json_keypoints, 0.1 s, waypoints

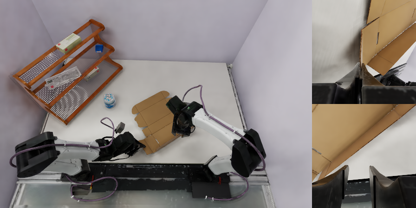R 180 -155 89, 21 -2 -98, -16 -99 -1, 34. L 133 26 38, 51 -54 -67, 37 -57 74, 1. Camera -184 1 969, 52 -4 -85, 0 -100 5
{"right": {"points": [154.6, -151.8, 206.8, 184.0, -127.9, 89.8, 175.3, -181.3, 89.2]}, "left": {"points": [71.6, 90.3, 118.1, 136.5, 19.6, 45.4, 128.8, 31.5, 30.0]}}

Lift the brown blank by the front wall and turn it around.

{"right": {"points": [161.1, -139.0, 209.0, 198.9, -131.1, 92.2, 173.5, -178.7, 93.2]}, "left": {"points": [71.1, 89.8, 117.9, 135.5, 19.0, 44.8, 128.3, 30.4, 30.0]}}
